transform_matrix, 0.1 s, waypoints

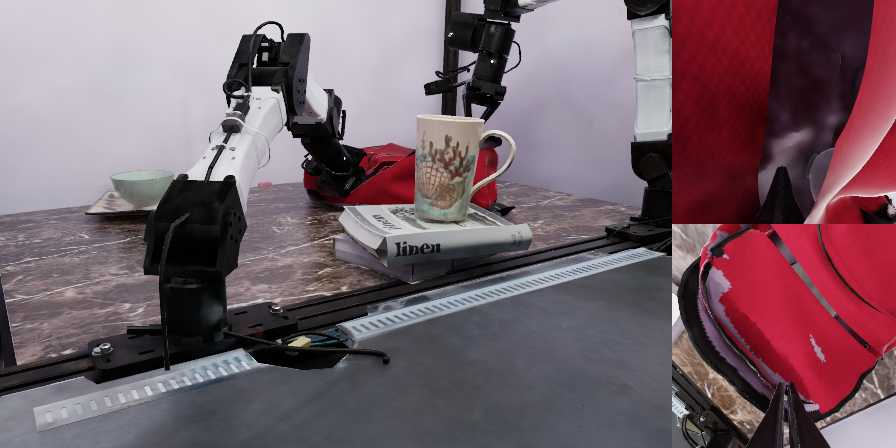R 325 -271 155, 10 21 -97, 82 -57 -4, 6. L 455 -91 25, 28 -69 -67, 11 -67 74, 0. Camera -552 563 269, 83 -49 -25, -51 -86 -1
right matrix: 0.559 0.823 0.097 0.325 0.797 -0.566 0.211 -0.271 0.229 -0.041 -0.973 0.155; gripper: 0.006
left matrix: 0.953 0.110 0.281 0.455 0.280 -0.667 -0.690 -0.091 0.112 0.737 -0.667 0.025; gripper: 0.000

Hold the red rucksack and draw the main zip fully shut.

right matrix: 0.441 0.879 0.181 0.338 0.764 -0.474 0.438 -0.278 0.470 -0.055 -0.881 0.163; gripper: 0.000
left matrix: 0.955 0.149 0.255 0.450 0.284 -0.694 -0.661 -0.083 0.079 0.704 -0.706 0.012
